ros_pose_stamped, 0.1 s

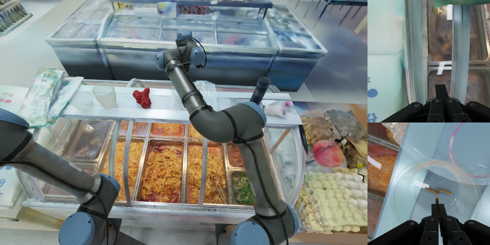R 786 -34 698, 0 0 -100, -93 -36 0, 4. L 375 870 562, 45 0 -89, 0 -100 0, 1. Camera -66 -61 1406, 62 1 -78, 4 -100 2
right_pose: {position: {x: 0.7857, y: -0.0340, z: 0.6985}, orientation: {x: 0.825, y: -0.566, z: 0.000, w: 0.001}}
right_gripper: {position: 0.0035}
left_pose: {position: {x: 0.3750, y: 0.8702, z: 0.5617}, orientation: {x: -0.972, y: -0.001, z: -0.234, w: 0.000}}
left_gripper: {position: 0.0006}

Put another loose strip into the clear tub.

right_pose: {position: {x: 0.7930, y: -0.0453, z: 0.6607}, orientation: {x: 0.825, y: -0.566, z: 0.000, w: 0.001}}
right_gripper: {position: 0.0041}
left_pose: {position: {x: 0.3750, y: 0.8700, z: 0.5615}, orientation: {x: -0.972, y: -0.002, z: -0.234, w: 0.000}}
left_gripper: {position: 0.0001}
